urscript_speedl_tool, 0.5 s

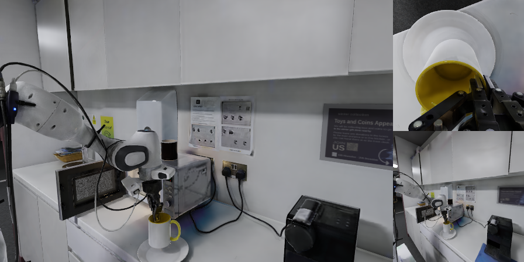R -156 455 820, 8 100 2, -51 2 86, 7. Camera 579, 0 14 99, 100 0 0

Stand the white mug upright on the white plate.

speedl(in_tool([-0.001, -0.019, 0.000, 0.01, -0.01, -0.02]), a=5)
rq_move(254)
